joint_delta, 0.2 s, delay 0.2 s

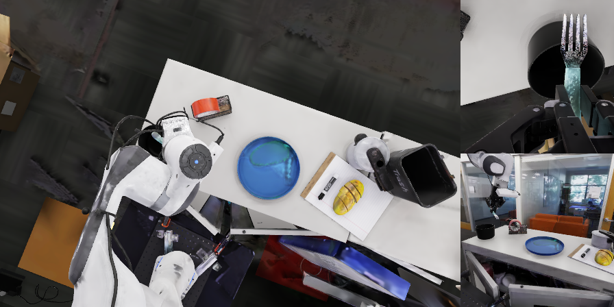R joints -9 -11 22 -135 34 124 -89, 456 197 205, -2 41 -91, -98 15 9, 17. Camera 487 -8 1003, 4 2 -100, 44 -90 0

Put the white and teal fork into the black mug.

R543517521496562534437483
